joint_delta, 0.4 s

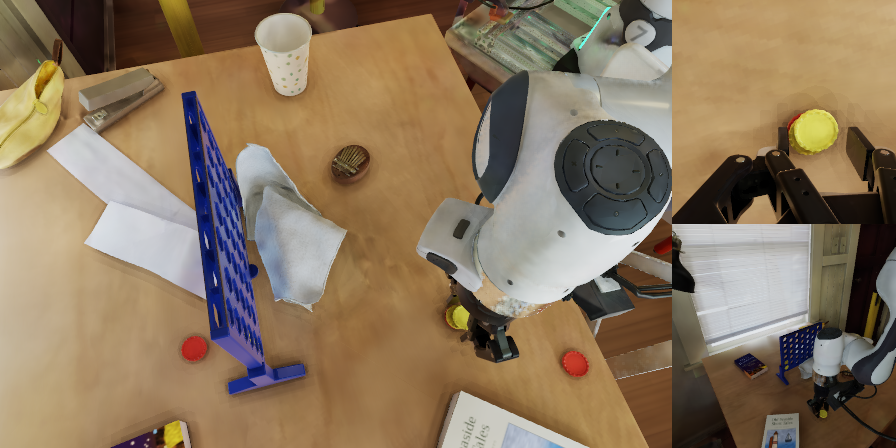R joints -27 31 32 -132 -40 153 69, 503 89 26, 0 0 -100, 49 87 0, 47. Camera 714 81 587, -30 -32 -90, -73 68 -1

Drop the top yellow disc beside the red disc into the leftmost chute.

R499498500495499502500499
